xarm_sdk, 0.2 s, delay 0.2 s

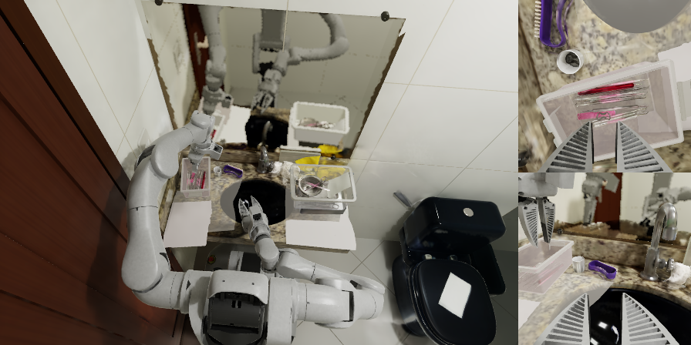R 486 38 101, 86 34 -37, 37 -93 0, 41. L 631 287 110, 4 23 -97, -99 12 -1, 30. Camera -169 -42 1303, 56 3 -83, 8 -100 2
right.set_servo_cartesian([486.1, 38.1, 101.0, 179.4, -68.1, 22.1])
right.set_gripper_position(291)
left.set_servo_cartesian([631.4, 286.8, 110.3, -179.4, 13.2, -96.8])
left.set_gripper_position(215)

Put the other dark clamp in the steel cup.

right.set_servo_cartesian([486.4, 38.0, 101.2, 179.4, -68.1, 22.2])
right.set_gripper_position(287)
left.set_servo_cartesian([634.9, 307.7, 80.2, -179.8, 11.7, -96.4])
left.set_gripper_position(221)
